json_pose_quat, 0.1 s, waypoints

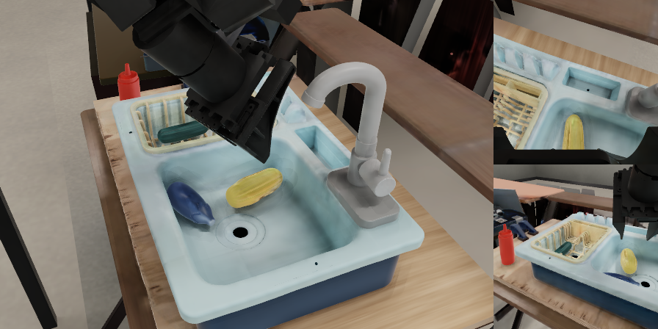R 405 -115 117, 63 16 -76, 33 -94 8, 49. Camera 240 -541 460, 28 72 -63, 93 -37 -1
{"arm": {"position": [0.405, -0.115, 0.117], "rotation": [0.021, -0.922, -0.171, -0.346], "gripper": 0.049}}

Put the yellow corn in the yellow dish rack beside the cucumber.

{"arm": {"position": [0.417, -0.114, 0.067], "rotation": [0.018, -0.925, -0.171, -0.339]}}
